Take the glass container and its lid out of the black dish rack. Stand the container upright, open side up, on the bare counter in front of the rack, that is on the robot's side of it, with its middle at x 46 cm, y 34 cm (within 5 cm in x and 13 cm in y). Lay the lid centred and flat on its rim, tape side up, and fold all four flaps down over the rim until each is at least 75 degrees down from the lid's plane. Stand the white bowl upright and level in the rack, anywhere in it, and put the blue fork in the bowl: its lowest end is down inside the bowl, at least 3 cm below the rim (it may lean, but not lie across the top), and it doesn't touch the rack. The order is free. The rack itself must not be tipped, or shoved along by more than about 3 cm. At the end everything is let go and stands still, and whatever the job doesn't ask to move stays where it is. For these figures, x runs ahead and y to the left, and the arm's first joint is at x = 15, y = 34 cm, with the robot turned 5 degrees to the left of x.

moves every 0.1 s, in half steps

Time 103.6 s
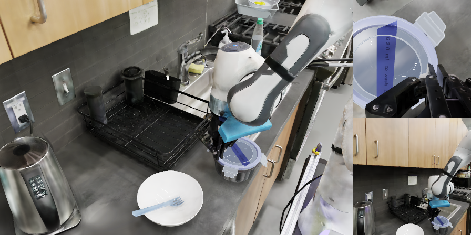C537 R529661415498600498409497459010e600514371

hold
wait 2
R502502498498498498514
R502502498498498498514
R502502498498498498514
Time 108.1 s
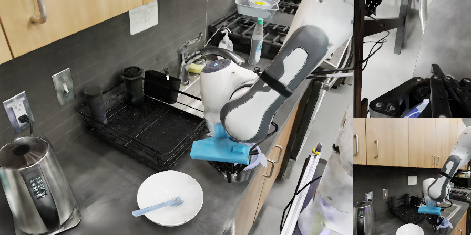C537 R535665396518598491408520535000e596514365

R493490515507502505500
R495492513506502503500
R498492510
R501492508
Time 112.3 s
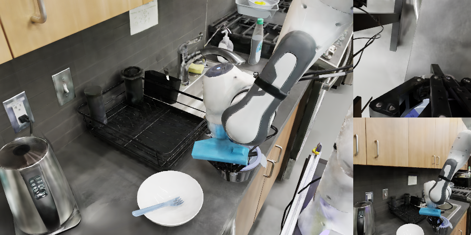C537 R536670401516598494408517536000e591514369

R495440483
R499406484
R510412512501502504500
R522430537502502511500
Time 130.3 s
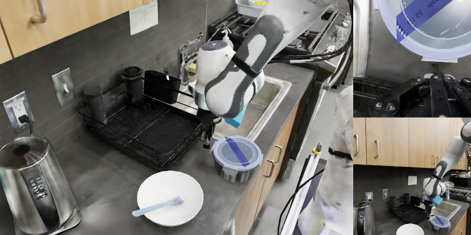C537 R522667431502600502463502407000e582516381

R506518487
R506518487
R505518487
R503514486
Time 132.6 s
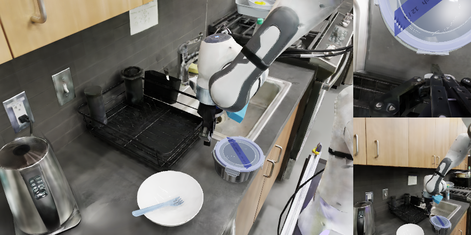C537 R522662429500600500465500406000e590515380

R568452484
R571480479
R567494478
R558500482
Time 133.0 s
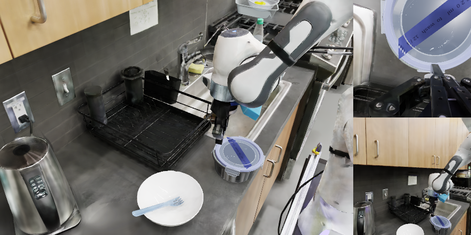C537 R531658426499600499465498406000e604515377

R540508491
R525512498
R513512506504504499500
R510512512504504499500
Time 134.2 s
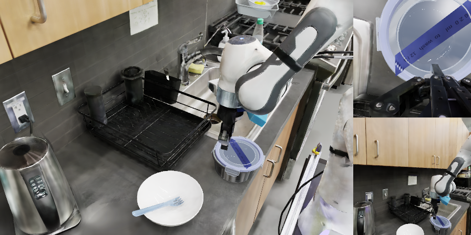C537 R535661424498600498464498407000e605515377

R496502520
R494500521
R492500523
R490500522
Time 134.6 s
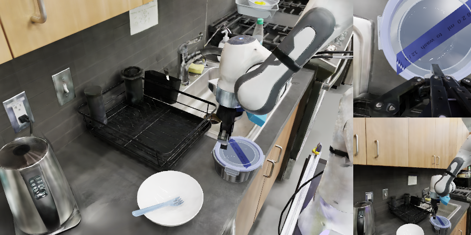C537 R534661425498600499464499407000e604515377

R488500522
R490500519
R491500517
R493500515
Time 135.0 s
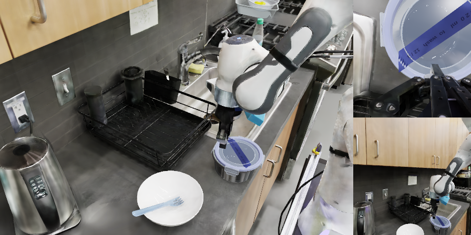C537 R534661426499600500465499406000e603515378

R494500513
R494498513
R494498513
R494498511
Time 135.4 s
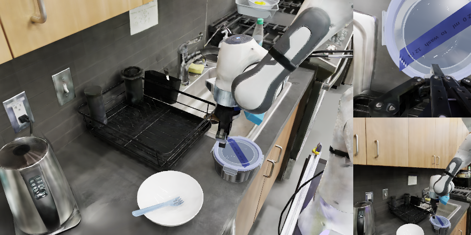C537 R533661427499600500464500407000e602515378

R497500507
hold
hold
hold
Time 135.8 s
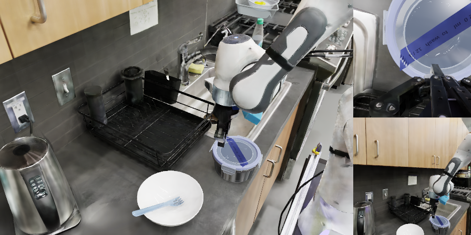C537 R533661428500600500464500407000e601515378

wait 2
R502490498
R502480498
R480470507500504500500
R461464515500506500500
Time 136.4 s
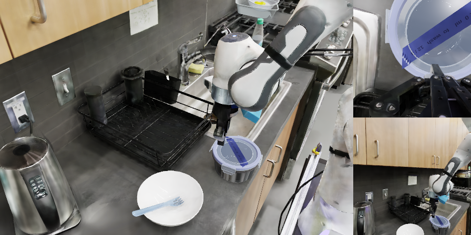C537 R532660429500600500462501407000e600515378

R437472519500510500500
R427486521498514500500
R442500516498510498500
R468520510501506496500
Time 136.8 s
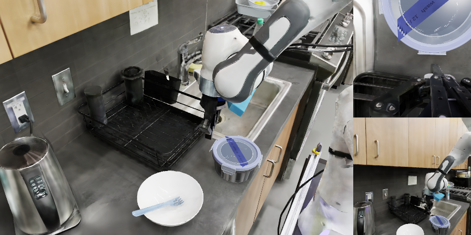C537 R522657432498600500457499410000e595515379

R489534506
R500528502
R500518502
R500516502
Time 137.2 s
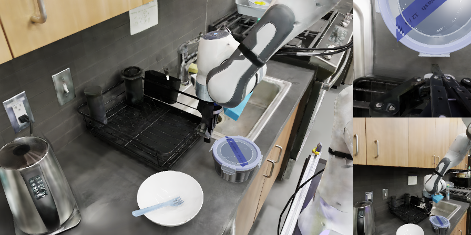C537 R522661432501600500455500410000e589515380

R498516500
R500522498
R503528496
R505530497
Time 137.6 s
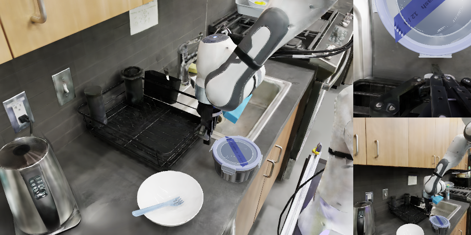C537 R522664432501600500454500411000e586516381

R507530495
R507522495
R507520493
R507518493
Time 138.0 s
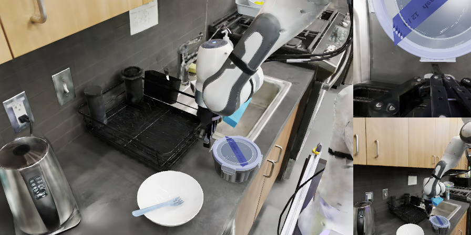C537 R522667432502600500454501411000e582517381

R509514494
R510516492
R512518492
R510514492
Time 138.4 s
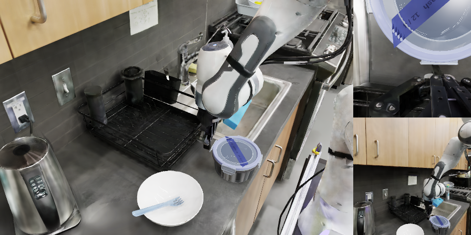C537 R522669432501600500454501411000e580517381

R510510492
R510506492
R508504491
R508504491
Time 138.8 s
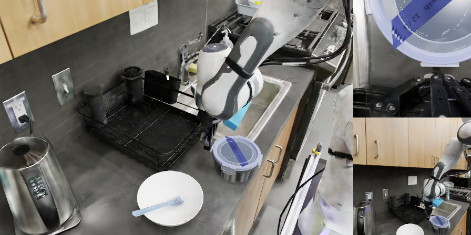C537 R523669432501600500454501411000e579517381

R508504491
R508502491
R505500493
R503498494
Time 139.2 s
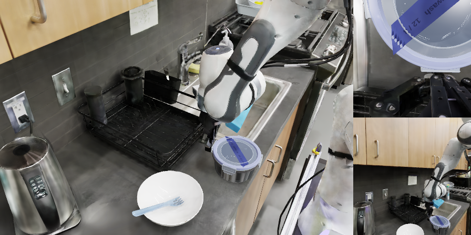C537 R524670432501600501456501410000e579517381

R500496498
R498494498
R498494498
R498494498
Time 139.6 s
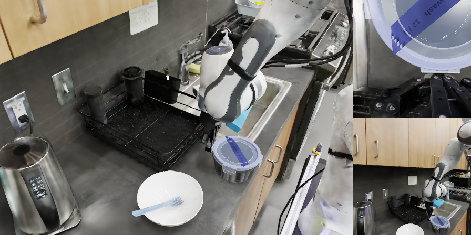C537 R524670432500600501456501410000e579517381

R498496498
hold
hold
hold
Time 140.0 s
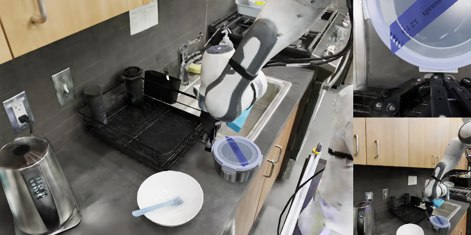C537 R523670431499600501456500410000e581517381

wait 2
R497484504
R493466505
R495428503
R501396504498498498500
R528406493500486498500
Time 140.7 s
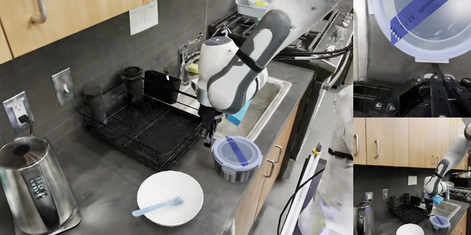C537 R522664430500600500458500409000e587516381

R554428482502472500500
R577460468502462500500
R590484454502454500500
R568494464502466500500
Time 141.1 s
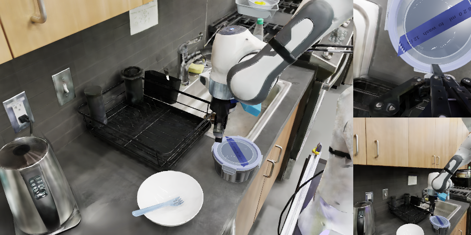C537 R531656426500600499476499403000e606516377

R563496467502466500500
R560496474502468498500
R559496478502468498500
R552504485502474498500
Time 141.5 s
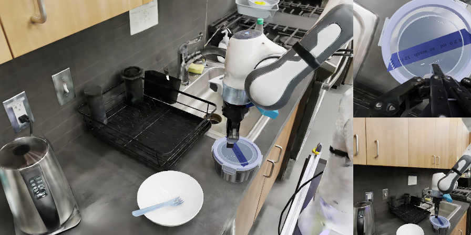C537 R539657421500600498492498400000e616517374

R542510492504480499500
R533512498504486499500
R524514504504492499500
R514516511504496499500
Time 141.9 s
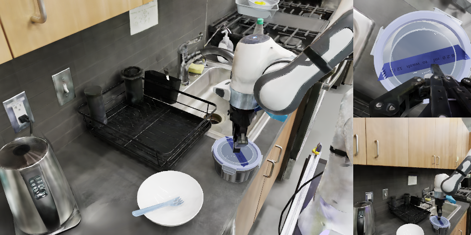C537 R543659418500600497499497400000e620518372

R509518516506498499500
R507518518506498499500
R507520520506498499500e474494518
R508522522507498497500
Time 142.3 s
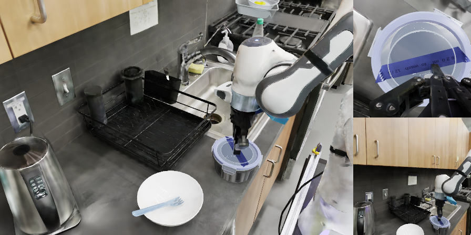C537 R543660417499600498499498400000e620518373

R507522520505500497500
R503516517505500497500
R501514516507500497500
R501510518507500497500
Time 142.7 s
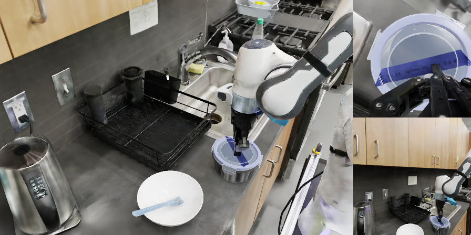C537 R543661418499600497500497400000e619518374

R501508518507500497500
R503508519505500497500
R503508519505500497500
R503508517
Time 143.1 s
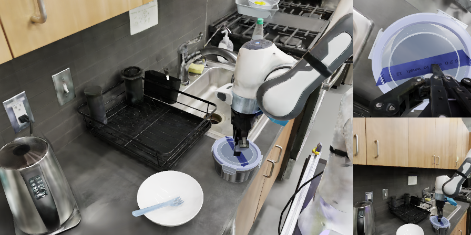C537 R543662418498600498500498400000e618518374

R503506515
R503506515
R504506513
R504506513
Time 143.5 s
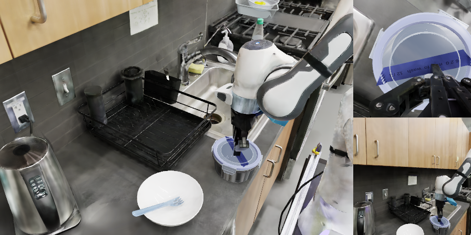C537 R543662418498600499501499400000e618518374

R504506513
R504506513
R504506513
R504506513
R504506513
R504506513
R502504509
R501502504502502498500
R500502500
R498500498500500500500
R495500495
R493500493
R493500493
R493500493
R495504495
R495506495
R495506495
R495506495
R497506495
R497506495
R497506495
R497506495
R497506495
R497506495
R497506495
R497506495
R497506495
R497506495
R497506495
R497494495
R497480495
R493474493503492496500
R489470492503486493500
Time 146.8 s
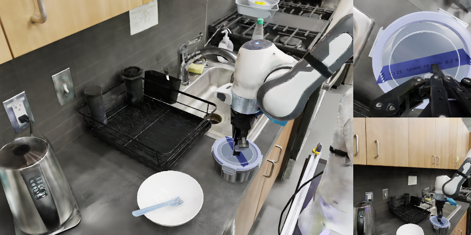C537 R543661418499600499502499400000e618518374

R485470491505472487500
R481472492505464483500
R480476496508456479500
R480480498508454477500
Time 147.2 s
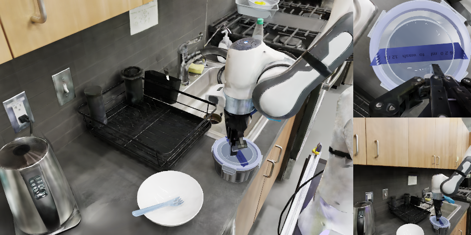C537 R540659416505600502519501402000e618518375

R482484501509452475500
R483486503509452475500
R483488503509452473500
R483488503509452473500
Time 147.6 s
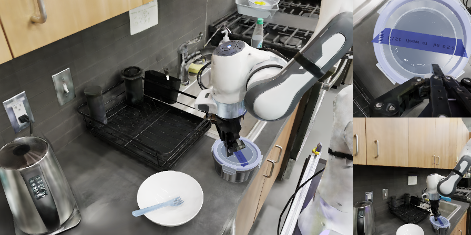C537 R537658414513599508541502409000e612516377

R485494505508458477500
R487498506508466479500
R493506507505478485500
R497510507504486489500
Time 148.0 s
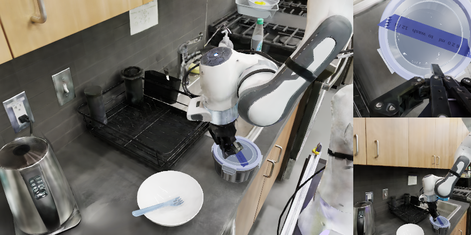C537 R535659414518598513554501416000e607516378

R498510510503492493500
R496508509503494494500
R493502507
R493498507e493500507
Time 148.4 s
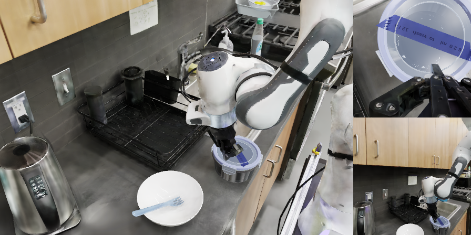C537 R536661414521597514556500417000e603515378

R493496507
R493496505
R491496502
R490496500
